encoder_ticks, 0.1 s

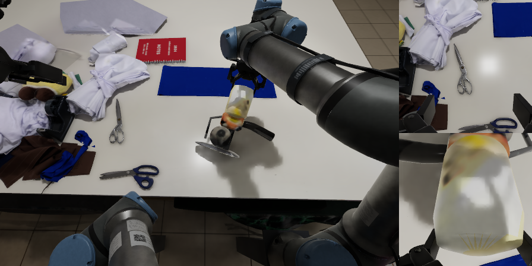R joints -69 -115 -83 -85 100 -142, 586 -171 163, -27 9 -96, 32 95 0, 84. L joints -45 -53 -110 -84 70 40, 375 362 444, 51 2 -86, -1 -100 -3, 87. Camera 68 -7 765, 47 2 -88, 2 -100 -1
1268,735,1107,1079,3188,428,84,1532,1450,795,1095,2846,2508,87

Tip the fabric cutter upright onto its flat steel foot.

1306,827,1034,1115,3156,474,43,1532,1450,795,1095,2846,2508,87
